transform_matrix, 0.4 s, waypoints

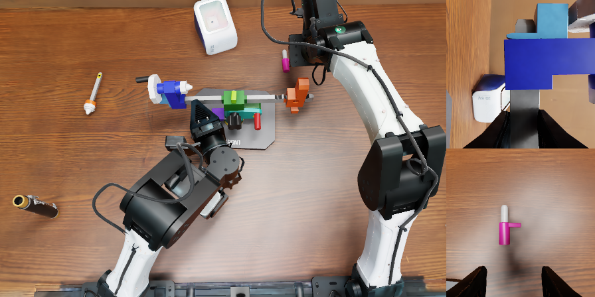R 532 -156 131, 48 0 -88, 2 -100 1, 42. L 408 95 109, 93 36 -1, -1 5 100, 21. Camera 49 44 896, 31 -1 -95, -2 -100 0
right matrix: 0.878 0.022 0.479 0.532 0.026 -1.000 -0.002 -0.156 0.479 0.014 -0.878 0.131; gripper: 0.042
left matrix: -0.357 -0.011 0.934 0.408 0.933 0.055 0.357 0.095 -0.055 0.998 -0.010 0.109; gripper: 0.021

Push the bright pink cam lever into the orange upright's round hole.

right matrix: 0.911 0.022 0.412 0.536 0.020 -1.000 0.011 -0.143 0.412 -0.001 -0.911 0.091
left matrix: -0.356 -0.011 0.934 0.408 0.933 0.055 0.356 0.095 -0.055 0.998 -0.010 0.109; gripper: 0.000
